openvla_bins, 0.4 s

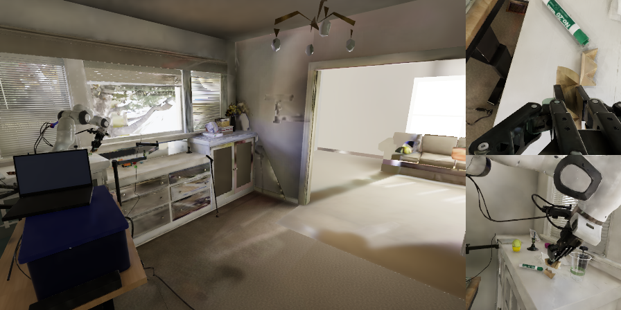R -1343 -46 2198, -27 93 -24, -87 -13 48, 18. Camera 601, 0 -97 -25

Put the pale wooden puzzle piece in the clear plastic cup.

102 96 148 167 131 107 0
